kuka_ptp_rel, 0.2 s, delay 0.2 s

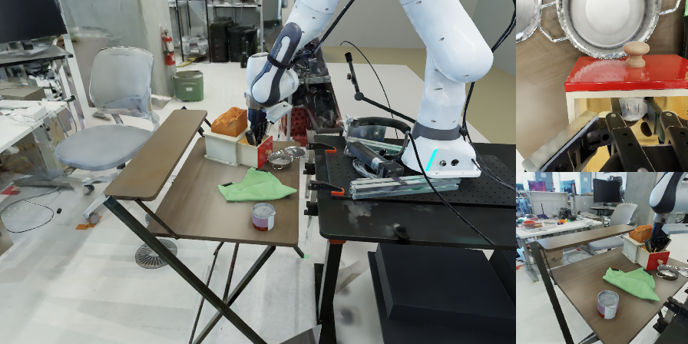R joints 0 38 -12 -120 18 160 -6, 561 -133 65, 4 -2 -100, 33 94 0, 30. Camera 382 1009 675, 13 -84 -53, -99 -15 0

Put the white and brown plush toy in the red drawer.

PTP_REL {A1 0.03, A2 0.02, A3 -0.03, A4 -0.06, A5 0.04, A6 0.04, A7 -0.04}
GRIP(0.0)
